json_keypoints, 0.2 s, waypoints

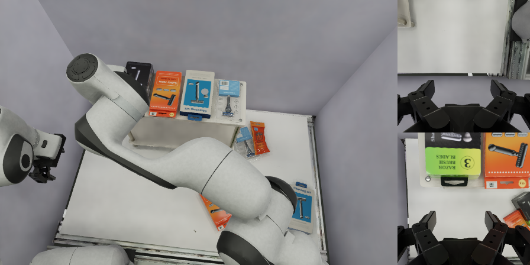R 456 243 444, 21 0 -98, -1 -100 0, 75. L 289 457 366, 0 0 -100, -100 -1 0, 85. Camera 69 -17 1177, 43 2 -90, 10 -100 2
{"right": {"points": [430.5, 243.4, 560.7, 456.5, 290.8, 443.6, 455.7, 196.1, 443.4]}, "left": {"points": [289.1, 457.1, 486.1, 236.6, 457.0, 366.1, 341.5, 457.8, 366.0]}}

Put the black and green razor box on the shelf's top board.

{"right": {"points": [432.3, 244.2, 559.2, 458.3, 292.6, 442.5, 457.5, 197.8, 441.5]}, "left": {"points": [290.2, 458.2, 486.4, 237.3, 456.6, 366.6, 342.3, 457.1, 366.2]}}
